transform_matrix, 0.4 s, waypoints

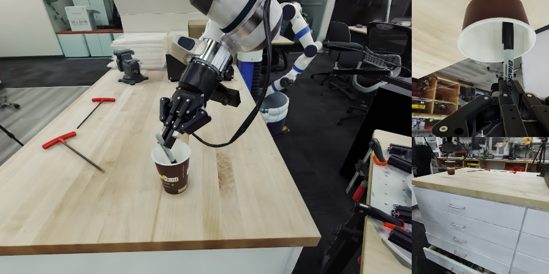R 541 374 156, 4 75 -66, -100 8 3, 10. Camera 270 623 408, 47 -68 -56, -82 -57 -1
matrix: -0.070 -0.997 0.042 0.541 -0.652 0.078 0.754 0.374 -0.755 0.025 -0.656 0.156; gripper: 0.010

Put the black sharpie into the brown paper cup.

matrix: -0.054 -0.996 0.068 0.556 -0.642 0.087 0.762 0.373 -0.765 -0.002 -0.645 0.127; gripper: 0.000
